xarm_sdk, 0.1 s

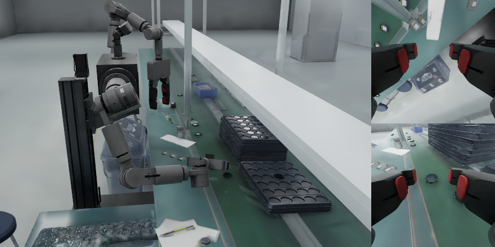R 468 -113 33, 32 83 -45, 93 -37 -2, 106. L 223 402 216, -1 0 -100, -70 -71 1, 106. Camera 94 -1768 879, 13 93 -34, 99 -13 0
right.set_servo_cartesian([467.9, -113.3, 32.9, -177.7, -63.3, 66.2])
right.set_gripper_position(850)
left.set_servo_cartesian([222.9, 402.2, 216.0, 179.6, 0.1, -44.4])
left.set_gripper_position(850)

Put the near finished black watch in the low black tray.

right.set_servo_cartesian([467.9, -111.4, 31.9, -178.2, -63.7, 66.3])
right.set_gripper_position(847)
left.set_gripper_position(848)
